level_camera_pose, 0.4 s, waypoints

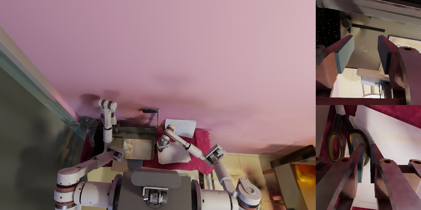R 45 1300 362, -3 100 8, 96 1 29, 8. L -301 1154 444, 2 99 -15, 99 0 11, 34. Camera 1323, 1 87 49, 100 -1 0
R511825340497600508596501529008 L425788361502599485599500511034

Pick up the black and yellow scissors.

R513823338497600508596501529000 L424789360502599484599500511035
